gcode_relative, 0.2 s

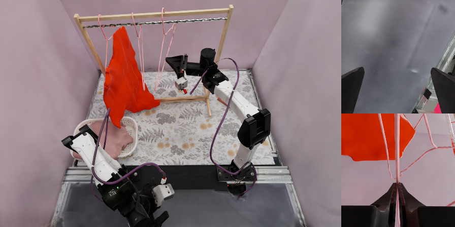R 415 48 417, 16 99 -3, -10 4 99, 3. L -179 97 189, -3 -58 -82, -84 -43 34, 93. Camera -190 25 961, 51 2 -86, 0 -100 -2

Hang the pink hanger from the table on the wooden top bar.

T1 G91 G1 X16.0 Y-3.9 Z6.3 A0.3 B-0.5 C0.0 S0.0
